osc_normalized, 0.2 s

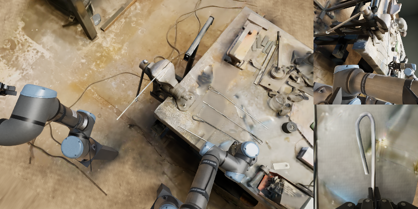R 469 -437 47, -1 -1 -100, -100 -8 1, 6. L 91 613 390, 48 -72 -50, 23 -45 86, 88. Camera 195 -110 1311, 22 15 -96, 56 -83 0

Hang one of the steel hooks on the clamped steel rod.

[-0.133, 0.406, 0.085, -0.087, 0.082, 0.147, 0.99, 0.000, 0.000, 0.000, 0.000, 0.000, 0.000, -1.00]
